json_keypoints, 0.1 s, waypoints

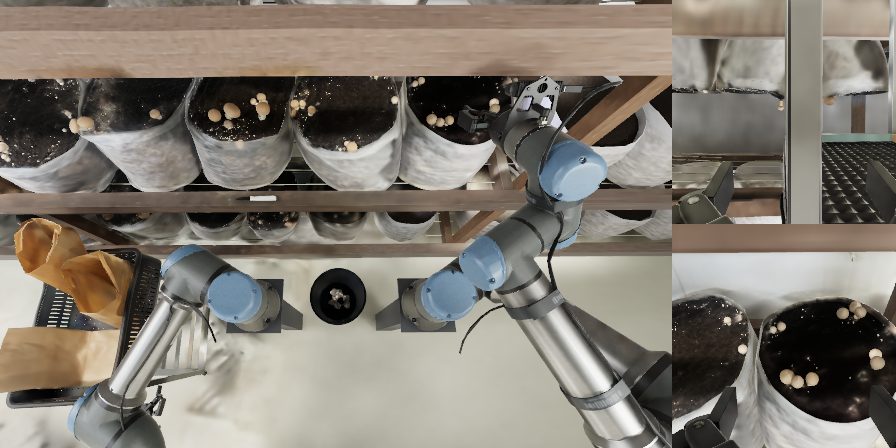R 370 -316 1382, 85 2 -53, 2 -100 0, 88. L -261 748 576, 98 5 -21, -5 100 -1, 87. Camera -103 13 1931, 35 0 -94, -1 -100 0
{"right": {"points": [268.8, -318.3, 1446.5, 369.2, -262.4, 1382.6, 371.3, -370.0, 1382.2]}, "left": {"points": [-378.3, 742.2, 601.4, -264.0, 801.8, 575.9, -258.2, 695.0, 576.4]}}

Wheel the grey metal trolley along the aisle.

{"left": {"points": [-368.6, 743.8, 596.0, -253.7, 803.5, 573.7, -247.8, 696.6, 574.4]}}
